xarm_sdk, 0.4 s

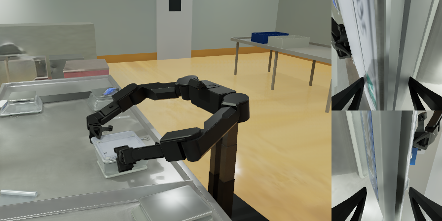R 649 -279 99, 8 94 -34, 3 34 94, 66. L 622 -35 97, -1 -85 -52, 2 52 -85, 71. Base. Camera 1080 1246 843, -46 -82 -34, -87 49 0
right.set_servo_cartesian([649.3, -279.3, 99.2, 110.2, -0.2, 175.2])
right.set_gripper_position(561)
left.set_servo_cartesian([621.7, -35.3, 96.8, -121.3, 0.6, 178.9])
left.set_gripper_position(601)
base.move(0.0, 0.0, 0.0)

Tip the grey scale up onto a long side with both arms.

right.set_servo_cartesian([651.2, -275.2, 99.7, 110.0, 0.1, 176.0])
right.set_gripper_position(305)
left.set_servo_cartesian([616.0, -39.3, 97.8, -120.7, 0.1, 178.0])
left.set_gripper_position(479)
